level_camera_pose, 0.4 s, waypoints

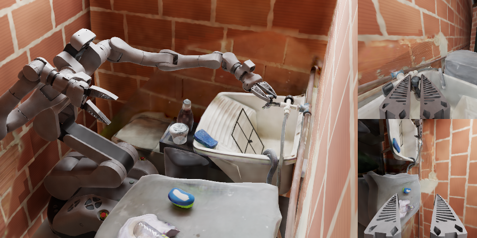R -256 796 1221, 87 35 -34, 32 -94 -15, 119. L 434 938 1549, 52 15 -84, -85 15 -50, 31. Camera 1088, 0 56 83, 100 0 0
R436699555587535466532406485119 L608735637552515416415515450031

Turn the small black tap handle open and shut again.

L608735638555515418417515447030
